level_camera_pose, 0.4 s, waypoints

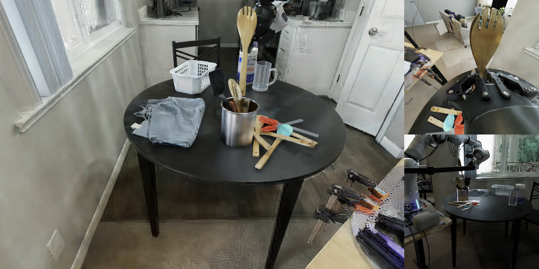R 146 188 788, -44 51 -74, -86 -2 50, 21. Camera 551, 1 56 83, 100 -1 0
R537547447456551426414498550021

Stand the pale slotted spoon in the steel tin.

R534577450451548427416494553000
